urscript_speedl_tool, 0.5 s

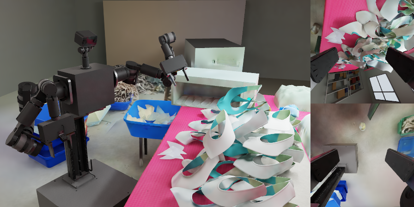R -441 647 1133, 5 100 1, -63 3 -78, 86. L 165 463 1681, 41 80 -44, 89 -25 38, 86. Base. Head 0 21. Camera 827, 0 34 94, 100 0 0

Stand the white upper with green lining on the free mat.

speedl(in_tool([0.000, 0.000, 0.000, 0.00, 0.00, 0.00]), a=5) # right
rq_move(0) # right
speedl(in_tool([0.000, 0.000, 0.000, 0.00, 0.00, 0.00]), a=5) # left
rq_move(0) # left
set_base([0.045, -0.022, -0.038])
set_head([0.00, 0.00])
